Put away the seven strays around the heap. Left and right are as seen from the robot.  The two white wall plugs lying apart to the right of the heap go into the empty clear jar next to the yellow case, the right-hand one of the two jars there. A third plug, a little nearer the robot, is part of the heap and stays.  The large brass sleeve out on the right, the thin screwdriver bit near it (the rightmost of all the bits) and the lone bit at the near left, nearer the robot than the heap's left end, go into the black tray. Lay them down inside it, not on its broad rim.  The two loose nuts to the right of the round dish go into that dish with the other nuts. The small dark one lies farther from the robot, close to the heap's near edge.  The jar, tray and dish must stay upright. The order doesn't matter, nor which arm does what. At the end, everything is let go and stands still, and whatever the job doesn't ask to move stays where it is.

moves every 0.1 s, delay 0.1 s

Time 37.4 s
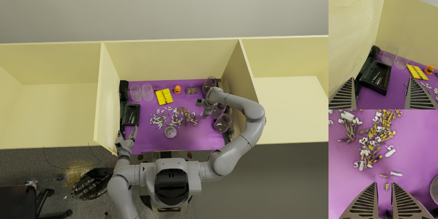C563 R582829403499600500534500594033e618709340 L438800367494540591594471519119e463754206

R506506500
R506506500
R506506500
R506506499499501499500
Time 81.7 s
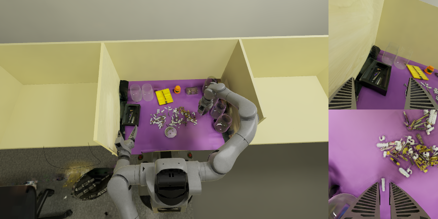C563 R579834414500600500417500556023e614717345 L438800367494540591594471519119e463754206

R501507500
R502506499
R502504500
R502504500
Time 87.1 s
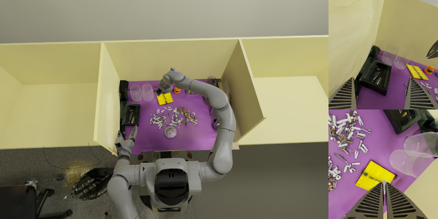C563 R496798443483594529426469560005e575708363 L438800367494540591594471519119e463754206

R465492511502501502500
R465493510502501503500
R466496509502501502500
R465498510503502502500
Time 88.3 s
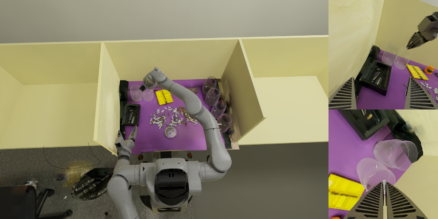C563 R468800455478590538430459559005e545722361 L438800367494540591594471519119e463754206

R495511500
R496509501
R497508500
R497507499
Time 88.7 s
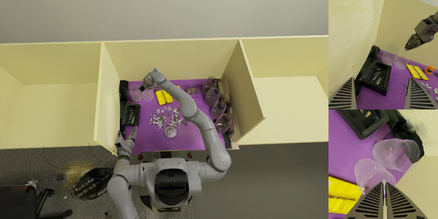C563 R466803457478590537431459559005e539727358 L438800367494540591594471519119e463754206

R497507499
R496507499
R497507499
R497505498
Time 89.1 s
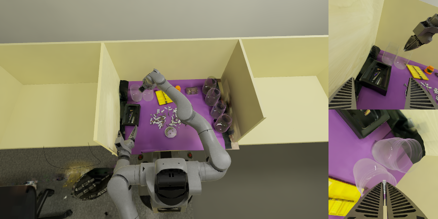C563 R466806458478590538431458559005e535731356 L438800367494540591594471519119e463754206

R498502498
R498501499
hold
R499501498
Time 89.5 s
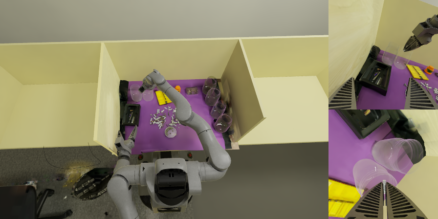C563 R466807458478590538431458559005e533732355 L438800367494540591594471519119e463754206

hold
hold
hold
hold
R500500500500500500514
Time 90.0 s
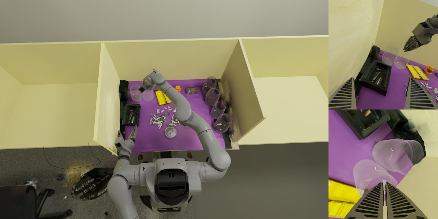C563 R465807457478590537430458559005e533732355 L438800367494540591594471519119e463754206

R500500500500500500512
R500500500500500500506
hold
hold
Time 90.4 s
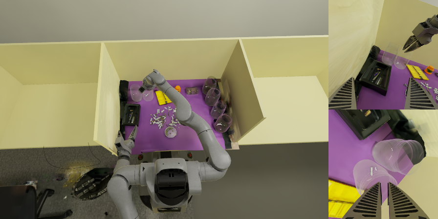C563 R465807457478590537430458559016e533732355 L438800367494540591594471519119e463754206

hold
R503487494
R506474488
R513465487501499500518e572455527
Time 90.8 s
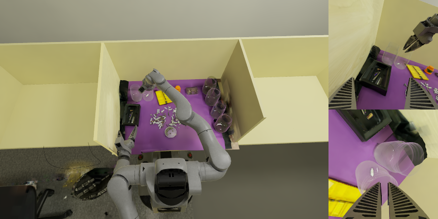C563 R465805455478591536429460559016e536729356 L438800367494540591594471519119e463754206

R527462483501499500518e573454521
R536470483499497499510e562465512
R538483486497496499500e546478504
R537496488496495498500
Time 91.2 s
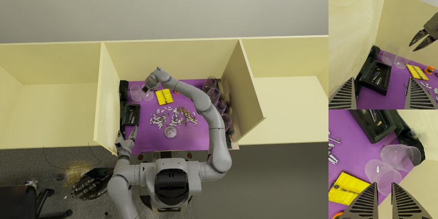C563 R474795448478592533426462556033e557717364 L438800367494540591594471519119e463754206

R536502487496493497500
R534505486495493497500
R534507486495494497500
R533510487496494497500
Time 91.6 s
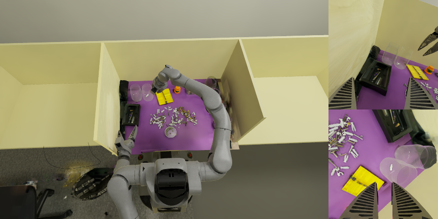C563 R487796443479594525420468551033e569714364 L438800367494540591594471519119e463754206

R533512487496493497500
R533513487496493497500
R533514486496494497500
R533515486495494497500
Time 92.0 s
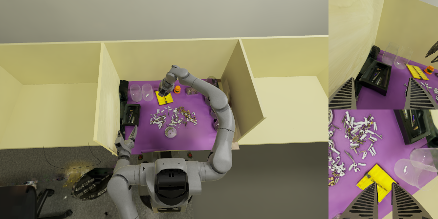C563 R500801438481596518414474544033e577714363 L438800367494540591594471519119e463754206

R533515486495493497500
R533516486495493497500
R533516486495494497500
R533516486496494497500e511499496
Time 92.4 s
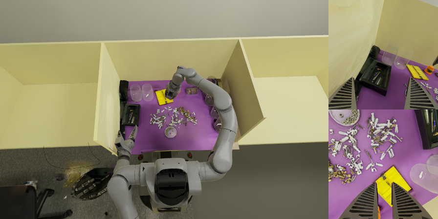C563 R513806433483598510409481536033e582716362 L438800367494540591594471519119e463754206

R533515486496494497500e510498497
R528509488496494499500
R528511488495494499500
R531515486495493498500
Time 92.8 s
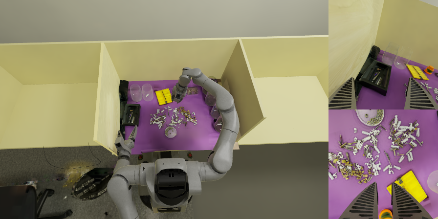C563 R525812428487599503405486528033e586717361 L438800367494540591594471519119e463754206

R532516485495493497500
R532516485495494497500
R533516485496494497500e502502499
R533516485496493497500e501502499
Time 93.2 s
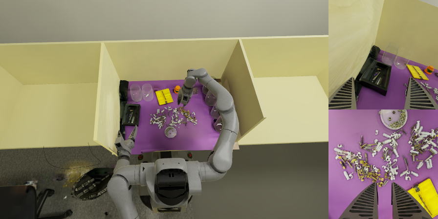C563 R538818423491599495402492519033e587720361 L438800367494540591594471519119e463754206

R529510489496493497500
R528512487495493497500
R530516485495494497500
R519511490497496498500
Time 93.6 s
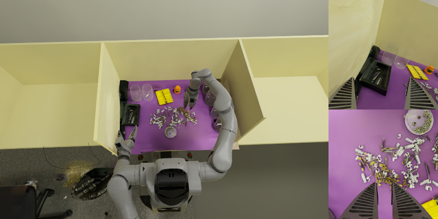C563 R553824418497599488400498508033e586724360 L438800367494540591594471519119e463754206

R514510492498497499500
R514511492498497500500
R514511492498498500500
R509507494e501502499
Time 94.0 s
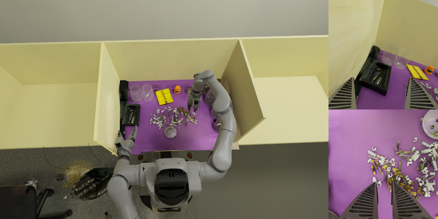C563 R558827415499599485400500504033e586727360 L438800367494540591594471519119e463754206

R506507496
R507507497
R505506498500500500500
R503505498
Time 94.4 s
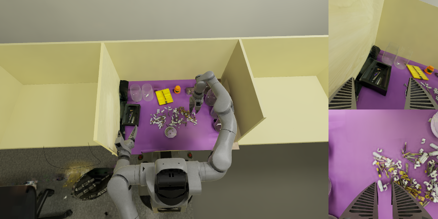C563 R562830413500599485400501503033e588728360 L438800367494540591594471519119e463754206

R502505499
R502505499
R502505499
R502504499
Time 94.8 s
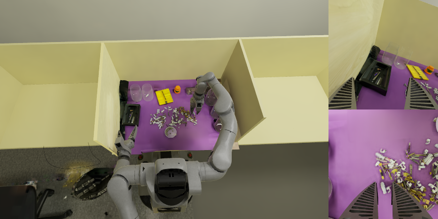C563 R564832413500599484400501503033e589728359 L438800367494540591594471519119e463754206

R501503500
R499501501e496502501
R498501502e495501502
Re495501502
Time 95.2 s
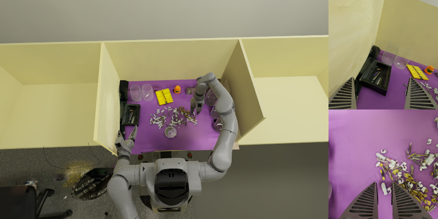C563 R564833412500599484400500503033e590729359 L438800367494540591594471519119e463754206

hold
hold
hold
R500501499505499499466
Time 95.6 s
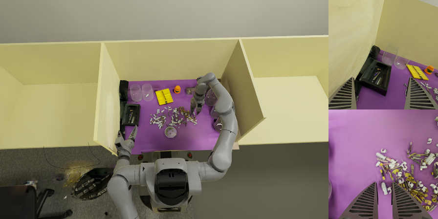C563 R564833412500599485400500503033e591728358 L438800367494540591594471519119e463754206

R500503498509498499466
R500501500507499500488
R500502501
R501502501
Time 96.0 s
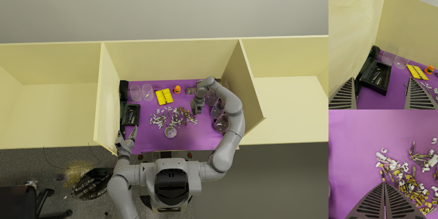C563 R564834412501600492400501501000e599724355 L438800367494540591594471519119e463754206

R500503500
R500503500
R500503500
R500503500
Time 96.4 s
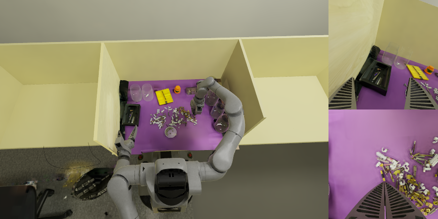C563 R564835412501600492400501501000e599724355 L438800367494540591594471519119e463754206

R500502500
R500502501
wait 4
R503501503
R505501506
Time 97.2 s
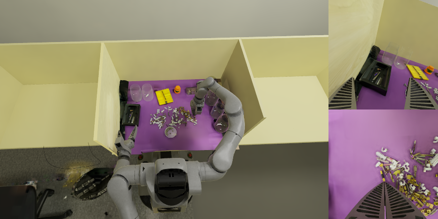C563 R564835412500600492400500502000e599724355 L438800367494540591594471519119e463754206

R506501506
R506501506
R506501506
R506501506
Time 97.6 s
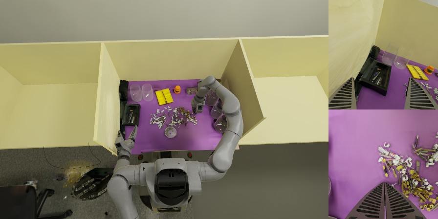C563 R566835415500600493400500502000e597726356 L438800367494540591594471519119e463754206

R506501505
R506501505
R503501503
hold
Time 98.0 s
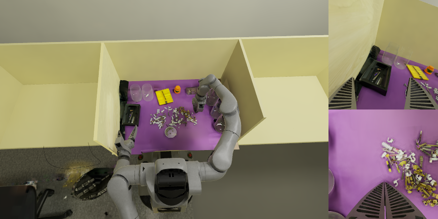C563 R568835418500600493400501502000e594727357 L438800367494540591594471519119e463754206

R500496499
R500492499
R500493501501495500534
R500496503503490500534
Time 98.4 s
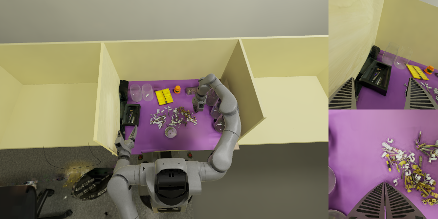C563 R568834418501600493400501500006e594727357 L438800367494540591594471519119e463754206

R497496503503487501522
R497496503503487501500
R497497502503488501500
R498497501502489501500e504489499
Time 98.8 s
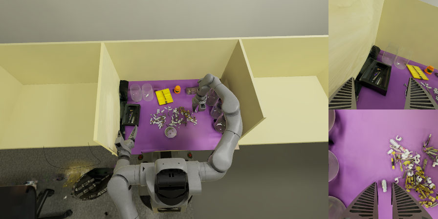C563 R568833420501600499401501483033e595725357 L438800367494540591594471519119e463754206

R499498500501494501500e501490500
R498496502
R499498502
hold
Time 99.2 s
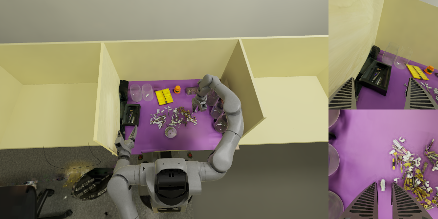C563 R567833420500600500403500476033e597723357 L438800367494540591594471519119e463754206

hold
R501503502500500500491
R502506503500500500491
R501507502
R499504500
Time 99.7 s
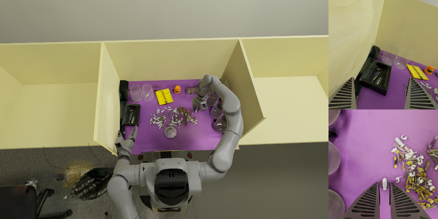C563 R568834421501600501403501476024e596723357 L438800367494540591594471519119e463754206

R498504499e496495503
R498506499e496494503
R496501504
R496500502
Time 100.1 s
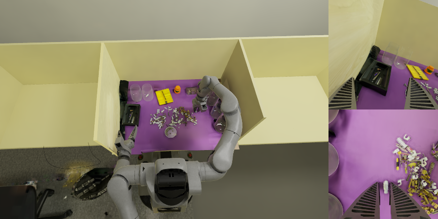C563 R568836421501600500403501475024e595723357 L438800367494540591594471519119e463754206

R499502500
R499502500500500500490
R499502499500500500490
R499502499e497495502
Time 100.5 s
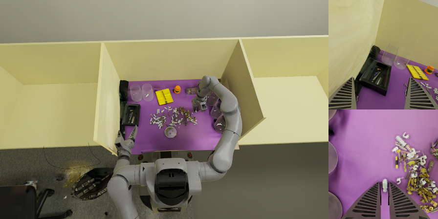C563 R568836421501600500403501475016e595723357 L438800367494540591594471519119e463754206

Re497495502
hold
hold
hold
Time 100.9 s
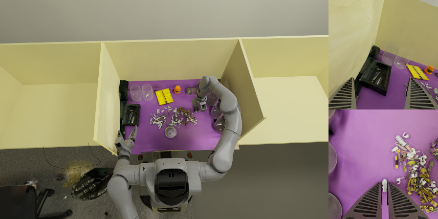C563 R568837421501600500403501476013e594721358 L438800367494540591594471519119e463754206

R500501499499500500493
R500501499499500500493
R500501498
R500501498
R501501498
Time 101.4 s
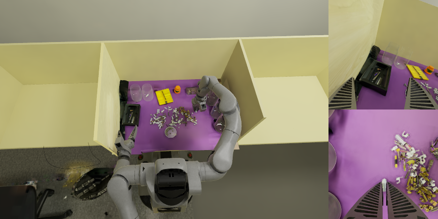C563 R568837422500600500403500476008e594721358 L438800367494540591594471519119e463754206

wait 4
R499486499
R497471500500501500500
R487467506502504501500
R480470510502506502500
R473477514503507503500
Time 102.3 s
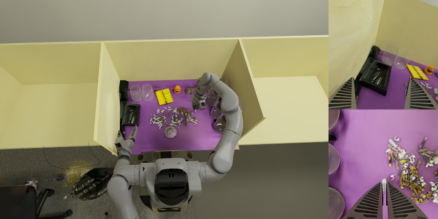C563 R564828421500600500402500479008e595716358 L438800367494540591594471519119e463754206

R470482516504508503500
R469485516504509503500
R469485516503509504500
R469486516503509504500
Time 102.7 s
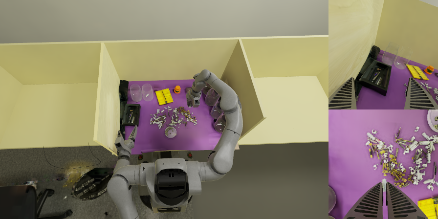C563 R552821425495600503401495491008e593713358 L438800367494540591594471519119e463754206

R469486516504509503500
R468486515504509503500
R468485514503509503500
R468485515503509503500
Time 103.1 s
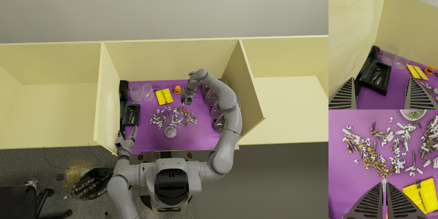C563 R539816429490599508401490504008e591710359 L438800367494540591594471519119e463754206

R466484515504508504500
R466484515503508504500
R466484515503509504500
R466485515504509504500
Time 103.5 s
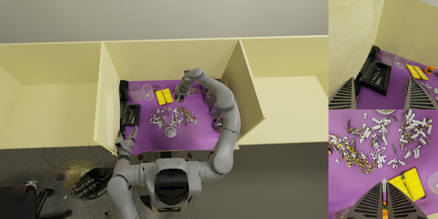C563 R526811434487598512402485516008e587708360 L438800367494540591594471519119e463754206

R466485513503509504500
R466484514503509504500e488503504
R466484514503509503500e487504504
R468489511502509503500
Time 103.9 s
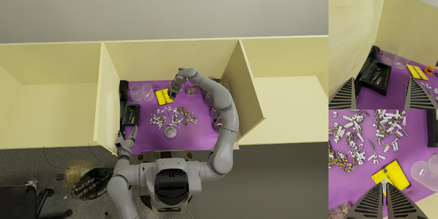C563 R513805439483597519406478527008e583708361 L438800367494540591594471519119e463754206

R466488511502509504500
R466487512503509504500
R467486513503509504500
R466486512502509504500
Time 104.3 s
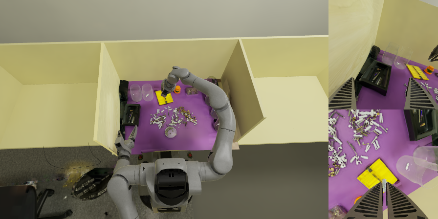C563 R500800442481595524412473538008e576708363 L438800367494540591594471519119e463754206

R466487512502509504500
R465489512503509504500
R465491512503509504500
R464493512503509504500e471514502
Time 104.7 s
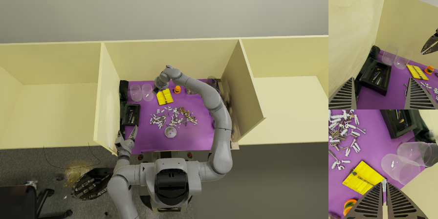C563 R487796447480593530419467548008e567709364 L438800367494540591594471519119e463754206

R463495512502509504500e468516501
R467503512501509503500
R465504512502508504500
R476503505501505503500
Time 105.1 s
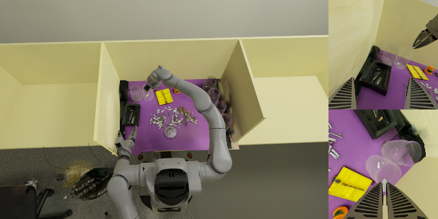C563 R472795452479591536428461557008e554715363 L438800367494540591594471519119e463754206

R485510505500503502500
R489515509
R488517506
R491512503
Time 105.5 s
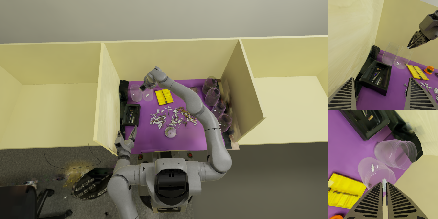C563 R468799455479591537430460559008e547720361 L438800367494540591594471519119e463754206

R494510502
R496509503
R496509502
R496508501
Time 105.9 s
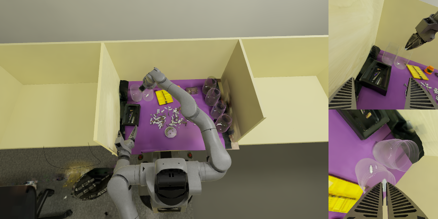C563 R467803457478590537430459559008e540726359 L438800367494540591594471519119e463754206

R496507500
R496506500e488510493
R495506500
R497508500
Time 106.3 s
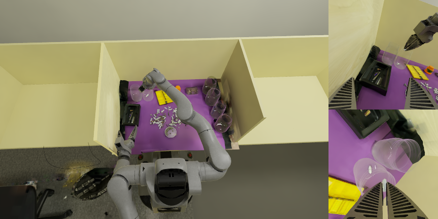C563 R466805458478590538430459559008e535730356 L438800367494540591594471519119e463754206

R497505500
R497501500
R497499501
R497499501
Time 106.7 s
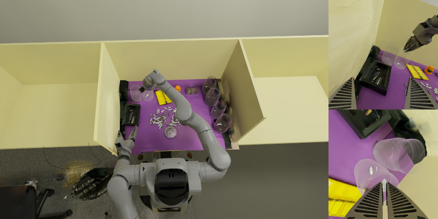C563 R466807457478590537430459559008e533732355 L438800367494540591594471519119e463754206

R497499501
R498500500
hold
hold
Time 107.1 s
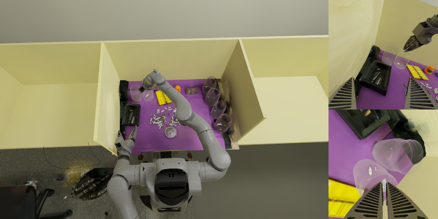C563 R465806457478590538430458559008e533732354 L438800367494540591594471519119e463754206

hold
R500500500500500500509
R500500500500500500509
R500500500500500500506
